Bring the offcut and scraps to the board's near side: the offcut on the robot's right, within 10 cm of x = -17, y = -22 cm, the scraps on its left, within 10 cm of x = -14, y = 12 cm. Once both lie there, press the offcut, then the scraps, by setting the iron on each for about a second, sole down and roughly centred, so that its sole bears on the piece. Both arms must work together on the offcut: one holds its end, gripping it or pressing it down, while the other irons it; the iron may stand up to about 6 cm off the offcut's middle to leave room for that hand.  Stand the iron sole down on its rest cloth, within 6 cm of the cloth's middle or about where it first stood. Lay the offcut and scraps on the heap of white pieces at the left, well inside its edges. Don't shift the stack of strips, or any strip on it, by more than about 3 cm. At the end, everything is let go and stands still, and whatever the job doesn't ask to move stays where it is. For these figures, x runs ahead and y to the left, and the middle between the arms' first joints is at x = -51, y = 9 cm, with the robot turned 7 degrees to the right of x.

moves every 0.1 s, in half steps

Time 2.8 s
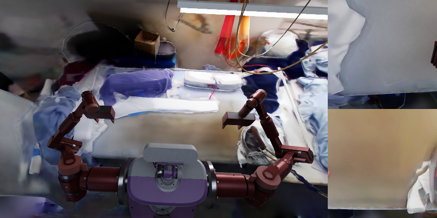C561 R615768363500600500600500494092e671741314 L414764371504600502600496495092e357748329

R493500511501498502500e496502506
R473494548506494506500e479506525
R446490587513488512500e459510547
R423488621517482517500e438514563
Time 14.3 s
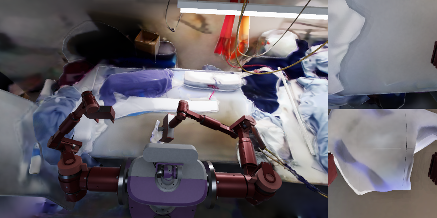C561 R501789359466594502506500600080e613745349 L414764371504600502600496495092e357748329

hold
R500470500
R500440500
R498426501500500500464e467500503
R498428501500500500464e460508500
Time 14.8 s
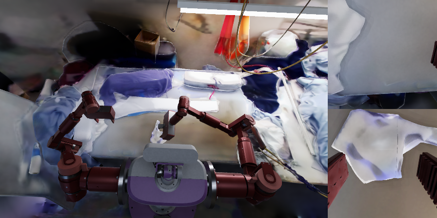C561 R502777359466594502507500600054e610743350 L414764371504600502600496495092e357748329

R497462499500500500485
R497490499
hold
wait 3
R501498508e500500500
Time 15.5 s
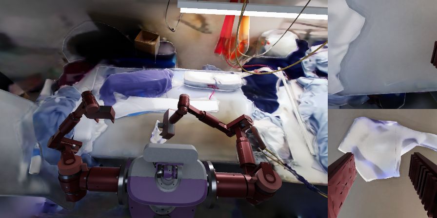C561 R502774359466594502507500600045e607744350 L414764371504600502600496495092e357748329

R499488532505502502500e498500501
R497476563512504504500e494498500
R499464592517504505500e488498502
R508454616520506503500e486496503
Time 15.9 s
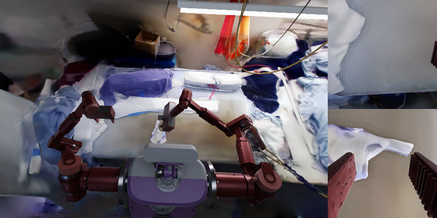C561 R502768375464593512509491599045e606743350 L414764371504600502600496495092e357748329

R520446637522508503500e484494504
R535444651522510501500e482494502
R554446655521510499500e480494503
R573452654519512495500e479494501
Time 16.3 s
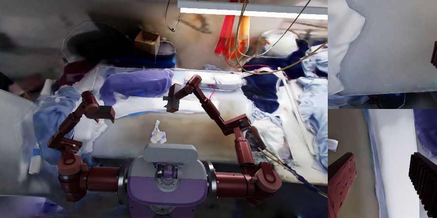C561 R511756407466589530515474595045e602742351 L414764371504600502600496495092e357748329

R592462650516512490500e478492504
R608476635510510486500e476490504
R619494619503510484500e477490502
R624514598498508482500e477490502
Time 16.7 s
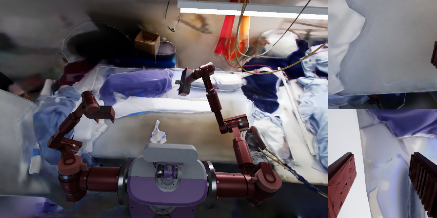C561 R535753435478590537518466592045e597740352 L414764371504600502600496495092e357748329

R625532574491502480500e479490501
R620546550485498482500e480488503
R610556528481496483500e482490502
R597564510479492482500e484490502
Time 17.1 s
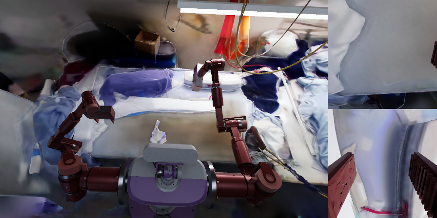C561 R560763445491596526511475596045e593738352 L414764371504600502600496495092e357748329

R581568494476488485500e484490502
R566566483474488488500e485490501
R553560475477486489500e487492500
R539550473480486492500e490494502
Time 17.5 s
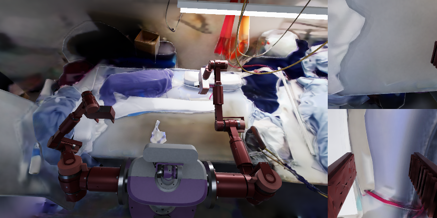C561 R574776441498600509499491600045e590736352 L414764371504600502600496495092e357748329

R530540477482488496500e492492501
R519530481486490497500e494494502
R509516488493494498500e498498501
R502506495e500500500
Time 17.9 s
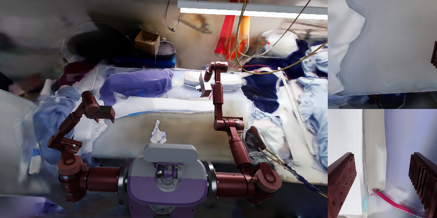C561 R577782438500600500493500600045e589735352 L414764371504600502600496495092e357748329

hold
hold
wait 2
R500500500500500500460
R500500500500500500460
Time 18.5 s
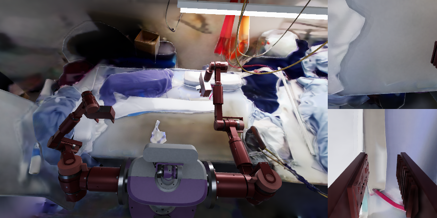C561 R577782438500600500493500600014e589735352 L414764371504600502600496495092e357748329

R500500500500500500477
R500500500500500500495
hold
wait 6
R499522496500498500500e502514495
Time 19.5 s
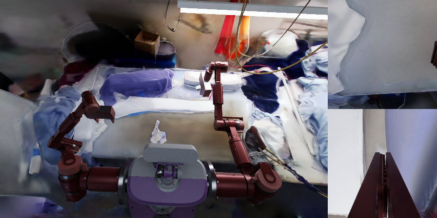C561 R577782438500600500493500600000e589736352 L414764371504600502600496495092e357748329

R495562487500492500500e506538481
R494572483500490500500e505544477
R498540490e502522489
R499510496
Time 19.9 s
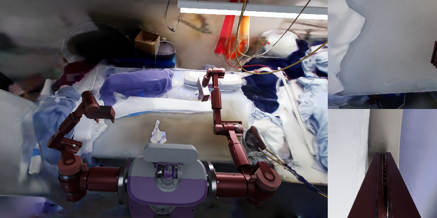C561 R576793435500600500488500599000e590742349 L414764371504600502600496495092e357748329

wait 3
R501502502
R500504500
R500506500
R500506500
R500504500
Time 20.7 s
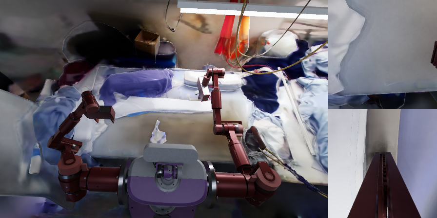C561 R576793435500600500488500599000e590742349 L414764371504600502600496495092e357748329

R500504500
R500506500
R500506500
R500506500
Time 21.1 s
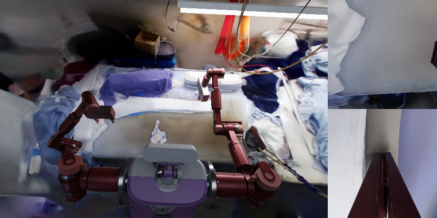C561 R576794436500600500488500599000e590742349 L414764371504600502600496495092e357748329

R500506500e489498498
R501504502e487498498
R500506500
R500506500
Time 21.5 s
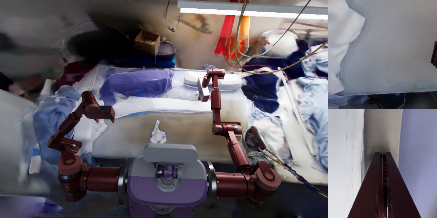C561 R577795436500600500488500599000e589742348 L414764371504600502600496495092e357748329

R500506500
R500504500
R500504500
R500500500
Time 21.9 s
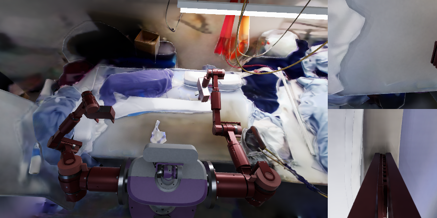C561 R577796436500600501488499599000e589743348 L414764371504600502600496495092e357748329

R500500500
hold
hold
hold
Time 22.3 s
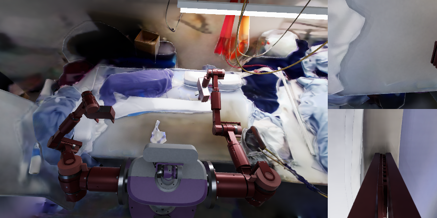C561 R577796436500600501488499599000e589742348 L414764371504600502600496495092e357748329

hold
R499502509
R497502516
R498500518
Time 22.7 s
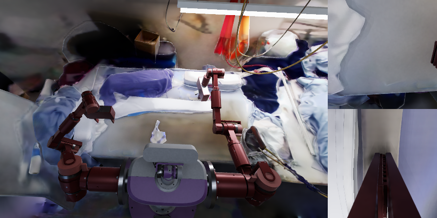C561 R576796438500600500488500599000e589740350 L414764371504600502600496495092e357748329

R498500518
R497500516
R500500511
R501474504
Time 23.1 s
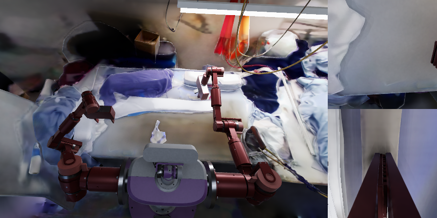C561 R576795440500600500488500599000e589737352 L414764371504600502600496495092e357748329

R501450502
R499466503500500500540
R498488501500500500540
R500498500500500500524
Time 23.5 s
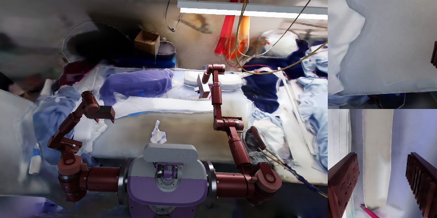C561 R576790440500600500488500599040e589735353 L414764371504600502600496495092e357748329

hold
hold
hold
hold
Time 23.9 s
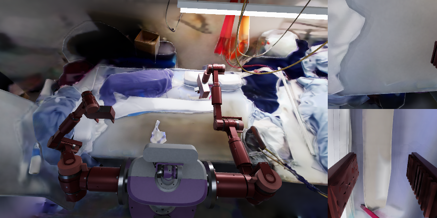C561 R576790440500600500488500599041e589735353 L414764371504600502600496495092e357748329

hold
hold
hold
hold
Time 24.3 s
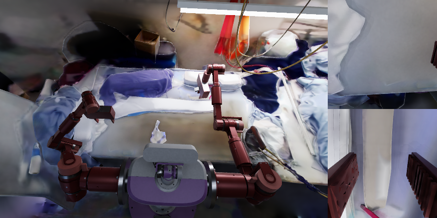C561 R576790440500600500488500599041e589735353 L414764371504600502600496495092e357748329

hold
hold
hold
hold
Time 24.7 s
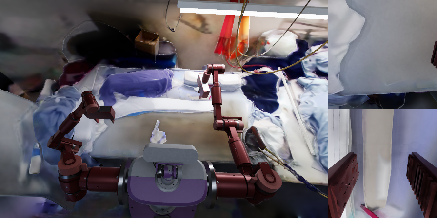C561 R576790440500600500488500599041e589735352 L414764371504600502600496495092e357748329

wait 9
R502508499e501506497
R508524499500504500500e504512494
R510528498e504514494
R506516498e503508497
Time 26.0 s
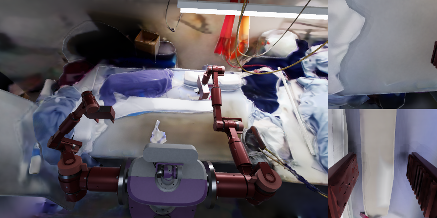C561 R577794440500600500489500599041e589736352 L414764371504600502600496495092e357748329

hold
hold
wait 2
R499502498
R499504498
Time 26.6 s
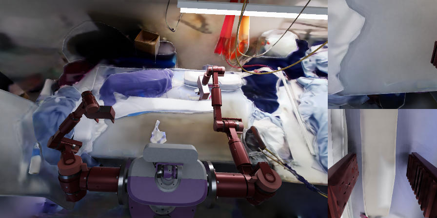C561 R577794440500600500489500599041e589737352 L414764371504600502600496495092e357748329

R500504500
R500504500
R498506501
R498506501
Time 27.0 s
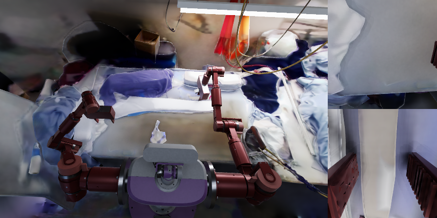C561 R577795440500600500489500599041e589737351 L414764371504600502600496495092e357748329

R500504500
R500504500
R500504500
R500506500
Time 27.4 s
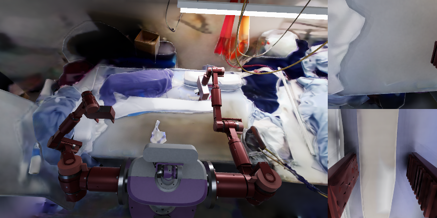C561 R577796440500600500489500599041e589737351 L414764371504600502600496495092e357748329

R500506500
R499504498
R499504498e489500498
R500506500e489500498
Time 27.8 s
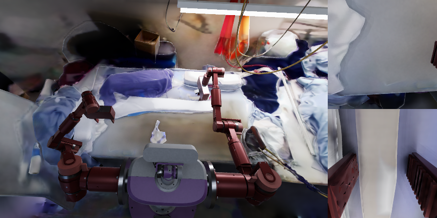C561 R577797440500600500490500599041e588737351 L414764371504600502600496495092e357748329

R500506500
R500500500
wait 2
R499498498
R499496498
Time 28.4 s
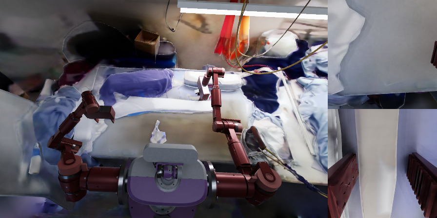C561 R577797440500600500490500599042e588737351 L414764371504600502600496495092e357748329

hold
R500500500500500500460
R500500500500500500460
R500500500500500500473
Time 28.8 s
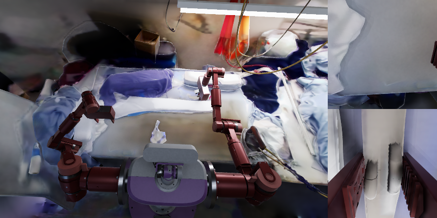C561 R577797440500600500490500599027e588738351 L414764371504600502600496495092e357748329

R500500500500500500474
R500500500500500500474
R501470491
R501442485
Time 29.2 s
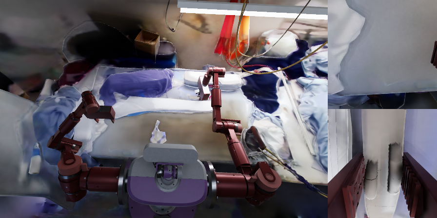C561 R577793438500600500490500599027e588738351 L414764371504600502600496495092e357748329

R500434483
R502432482
R500460489
R499490498
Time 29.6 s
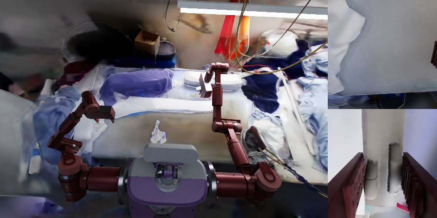C561 R578782436500600500490500599027e587737351 L414764371504600502600496495092e357748329

hold
hold
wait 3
R503496503e503500501
R506486511506504500490e509502501
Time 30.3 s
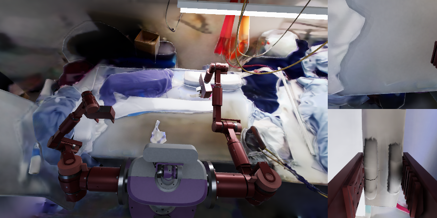C561 R578782436500600501490499600027e588738351 L414764371504600502600496495092e357748329

R513472519513510502490e519508500
R520462525516514503490e530508500
R520450527520516501490e539508501
R516440528524516502490e547510500
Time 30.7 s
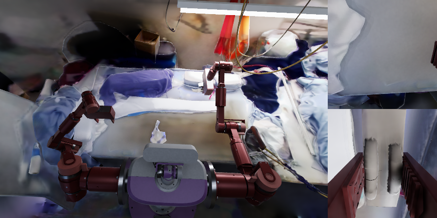C561 R580773441499599514501486599027e594739351 L414764371504600502600496495092e357748329

R511436524527514503490e552512498
R502436512527512503490e558514496
R489442500525508504490e566512493
R477454483520504503490e571512491
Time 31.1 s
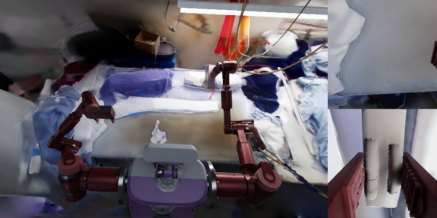C561 R579759443498594533509468594027e607742350 L414764371504600502600496495092e357748329

R466472464516498503490e574512488
R456494443511494502490e577512483
R453518423504492501490e578512480
R454542402497490499490e577508477
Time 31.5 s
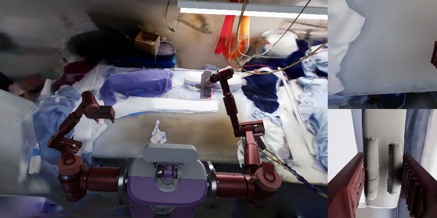C561 R569760429495592539506462592027e622744346 L414764371504600502600496495092e357748329

R460562383491488499490e576508475
R469578367484488497490e575506471
R481588354477488495490e570502470
R496592346475490494490e564500471
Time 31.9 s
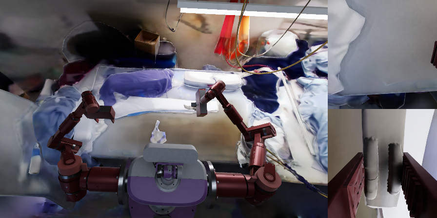C561 R563777400494596526498474597027e637745341 L414764371504600502600496495092e357748329

R508588346472492493490e559500470
R515578354472494493490e550498473
R521564369474496492490e542498476
R523548392478496493490e533498480
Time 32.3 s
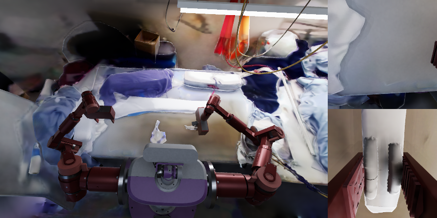C561 R566792370498600506493494600027e647745336 L414764371504600502600496495092e357748329

R518534419483498495490e524498485
R513518453490500497490e514498491
R507506483e505500496
hold
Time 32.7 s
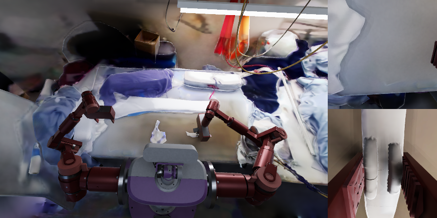C561 R568795361500600500492500600027e650745334 L414764371504600502600496495092e357748329

hold
hold
hold
R500500500500500500519
R500500500500500500519
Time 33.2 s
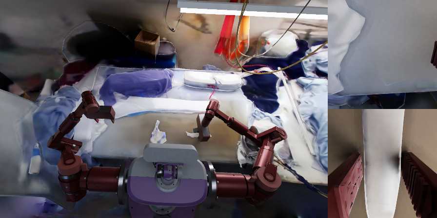C561 R568795361500600500493500600040e650745334 L414764371504600502600496495092e357748329

R500500500500500500511
hold
hold
hold
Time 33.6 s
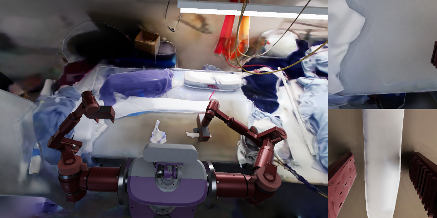C561 R568795361500600500493500600046e650744334 L414764371504600502600496495092e357748329

R498468501500500500519
R500436500500500500519
R499424503500500500505e472504516
R498424501e462514514
